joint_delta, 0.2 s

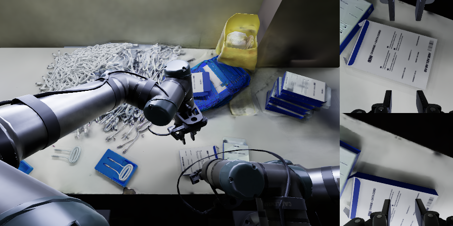R joints -2 -47 -158 -59 75 243, 207 -115 76, 23 10 -97, -40 92 0, 35. L joints -113 -104 -114 -66 74 134, 326 -64 77, -34 -15 -93, -41 91 0, 35. Camera 69 -1 768, 47 1 -88, 1 -100 -1

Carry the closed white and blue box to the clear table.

R526505525422503663499 L458447590439528590499
